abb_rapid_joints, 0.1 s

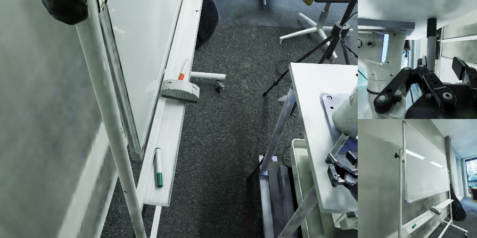R joints 140 48 -53 -135 9 95 142, 120 185 140, 18 -94 -29, 98 19 -2, 50. Camera 513 692 846, 6 -65 -76, -100 -9 0
MoveAbsJ [140.5,48.2,-52.9,-135.4,9.0,94.7,142.3], vmax, fine, tool0;
g_MoveTo 49.7;

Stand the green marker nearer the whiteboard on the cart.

MoveAbsJ [139.2,44.2,-59.8,-136.2,8.9,98.6,137.4], vmax, fine, tool0;
g_MoveTo 50.3;
